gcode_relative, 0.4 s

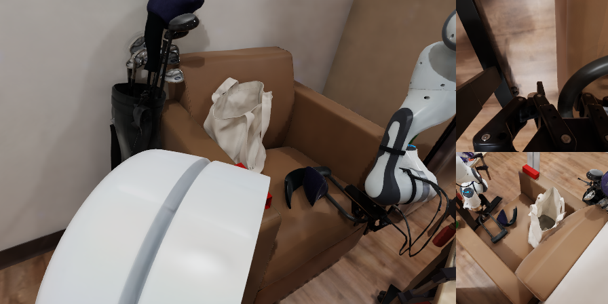R 302 -118 -249, -8 5 -100, 94 -32 -9, 37. Camera 279 680 482, 53 -60 -60, -70 -71 9

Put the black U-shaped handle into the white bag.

G91 G1 X0.1 Y0.2 Z-4.3 A0.0 B0.0 C0.0 S32.6
